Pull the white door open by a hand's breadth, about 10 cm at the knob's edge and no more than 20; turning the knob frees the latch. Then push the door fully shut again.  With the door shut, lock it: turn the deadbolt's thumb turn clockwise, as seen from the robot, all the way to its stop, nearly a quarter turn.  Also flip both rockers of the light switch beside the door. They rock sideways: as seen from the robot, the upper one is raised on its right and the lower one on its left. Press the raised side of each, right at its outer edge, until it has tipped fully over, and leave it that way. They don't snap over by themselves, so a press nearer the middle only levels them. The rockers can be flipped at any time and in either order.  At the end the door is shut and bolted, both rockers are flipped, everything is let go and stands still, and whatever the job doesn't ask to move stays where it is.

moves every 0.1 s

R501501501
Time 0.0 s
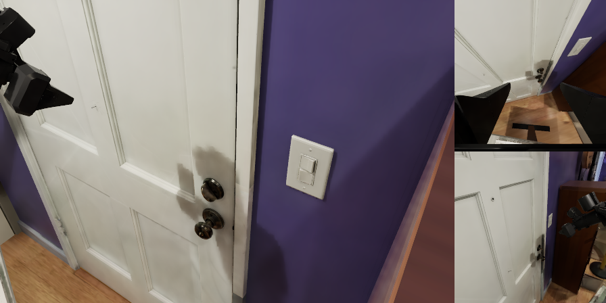C539 R432579387555565552568500427086

R505503504
R510508507499499499500
R516511511499498498500
R520515514499498497500
R524521516499498497500
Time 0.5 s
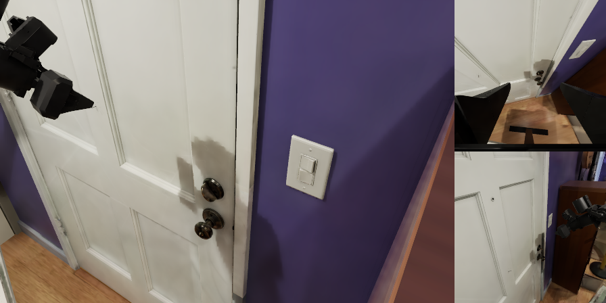C539 R439584392556564553570498429086

R527526518498497496500
R529530518498497496500
R531533518498497495500
R532536517498497495500
R532542516497497495500
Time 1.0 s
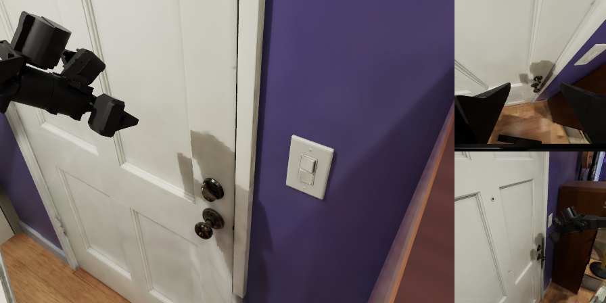C539 R454601400558561553573490432086

R531545514497496494500
R529548511497496494500
R526550507497496493500
R523551505497496493500
R519554501496496494500
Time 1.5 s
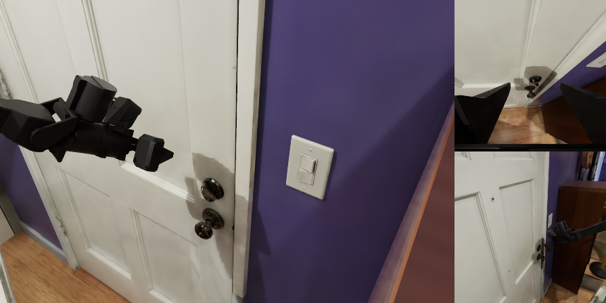C539 R466626404561558555576478439086

R516552499496496493500
R512552496497497493500
R508551493497497493500
R504549490496496494500
R501546488496496493500
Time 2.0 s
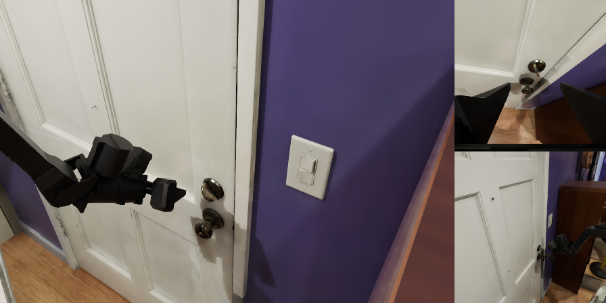C539 R471652401564554555576466445086

R498542487496497494500
R495538487497498494500
R493534487497498494500
R492531486497497495500
R491526487497498496500
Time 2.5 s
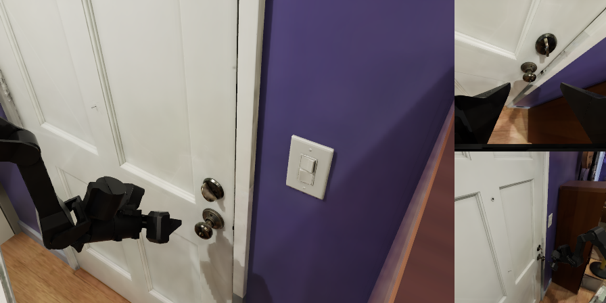C539 R468668395566550556575456450086

R492521489498498496500
R491518490498498496500
R494513491498499497500
R495509494
R497505497
